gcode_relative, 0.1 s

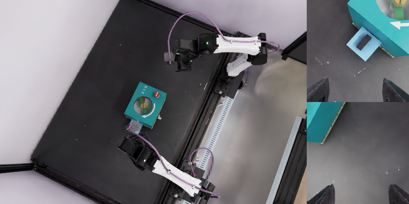R 273 -175 226, 32 19 -93, 52 -85 1, 49. L 304 223 220, 37 -34 -86, -75 -66 -6, 50. Camera 192 275 1369, 9 -20 -98, -90 -43 0

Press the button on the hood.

T1 G91 G1 X0.0 Y0.0 Z0.0 A0.0 B0.0 C0.0 S49.7
T2 G91 G1 X-2.0 Y1.7 Z0.9 A-0.2 B0.1 C0.8 S50.2
